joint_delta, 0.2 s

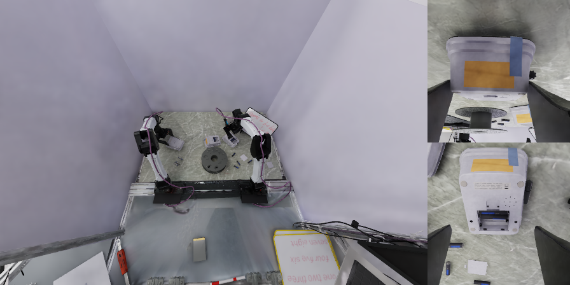R joints 16 120 103 -56 -10 -28, 425 -172 102, 23 25 -94, 71 -70 -2, 96. L joints 16 126 100 -70 9 -58, 380 359 58, -4 -18 -98, 96 -27 0, 85. Camera -160 12 972, 50 -3 -87, 1 -100 3

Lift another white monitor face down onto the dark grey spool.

R500499501497501498501 L499513491500509505459
